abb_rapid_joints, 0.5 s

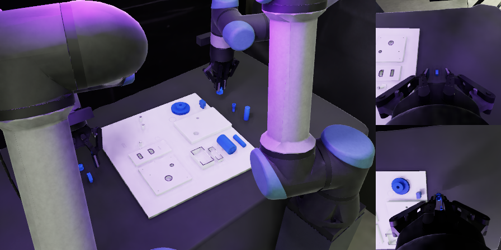R joints -206 -74 118 -134 -90 -19, 506 -347 73, 0 0 -100, -13 -99 0, 14. L joints -202 -64 102 -101 -97 166, 474 168 57, -47 6 -88, 12 99 0, 43. Camera -272 427 835, 59 -48 -65, -63 -77 0
T_ROB_R: MoveAbsJ [-205.6,-74.4,118.1,-133.7,-90.0,-18.6], vmax, fine, tool0;
T_ROB_R: g_MoveTo 14.0;
T_ROB_L: MoveAbsJ [-202.3,-64.1,102.5,-100.9,-97.0,166.4], vmax, fine, tool0;
T_ROB_L: g_MoveTo 43.0;

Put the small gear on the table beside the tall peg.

T_ROB_R: MoveAbsJ [-205.8,-70.7,120.0,-139.2,-90.0,-18.7], vmax, fine, tool0;
T_ROB_R: g_MoveTo 0.1;
T_ROB_L: g_MoveTo 43.1;
